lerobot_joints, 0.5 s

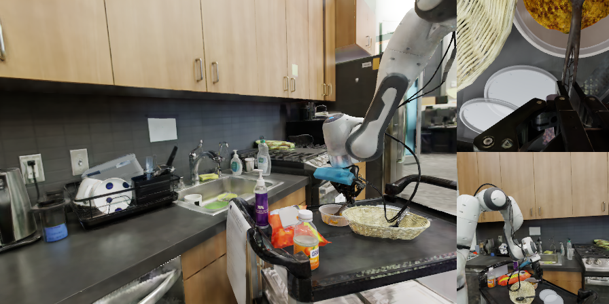R joints -27 17 17 -134 -50 150 114, 509 -120 59, 6 -32 -95, 99 16 1, 11. Camera -120 651 388, 91 -39 -12, -40 -92 -6
{"j1.pos": -27.0, "j2.pos": 17.2, "j3.pos": 16.8, "j4.pos": -134.4, "j5.pos": -49.6, "j6.pos": 149.6, "j7.pos": 113.7, "grip.pos": 12}

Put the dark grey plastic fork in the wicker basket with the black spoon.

{"j1.pos": -32.4, "j2.pos": 7.1, "j3.pos": 20.4, "j4.pos": -137.5, "j5.pos": -26.2, "j6.pos": 145.1, "j7.pos": 100.4, "grip.pos": 0}
